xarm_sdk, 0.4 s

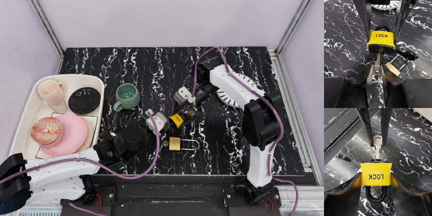R 245 -30 177, -51 73 -47, 78 61 10, 47. L 207 22 184, 68 -68 -26, -72 -68 -11, 18. Camera -176 11 962, 51 2 -86, 1 -100 -2
right.set_servo_cartesian([244.7, -30.1, 176.9, 167.4, -61.4, 139.2])
right.set_gripper_position(459)
left.set_servo_cartesian([207.2, 21.9, 183.7, -157.7, -73.7, -68.2])
left.set_gripper_position(173)

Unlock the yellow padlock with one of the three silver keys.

right.set_servo_cartesian([238.6, -24.7, 177.7, 167.4, -61.4, 140.7])
right.set_gripper_position(32)
left.set_servo_cartesian([206.8, 21.8, 184.2, -157.5, -74.0, -68.4])
left.set_gripper_position(0)
